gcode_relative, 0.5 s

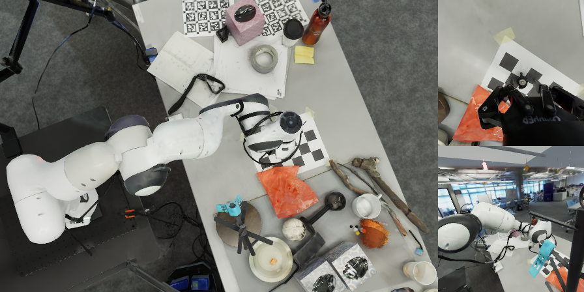R 756 -74 21, 0 0 -100, 88 47 0, 56. Camera 470 -233 1465, 6 16 -99, 92 -38 -1

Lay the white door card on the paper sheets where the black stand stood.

G91 G1 X-5.5 Y3.5 Z31.1 A0.0 B0.1 C-0.4 S55.1
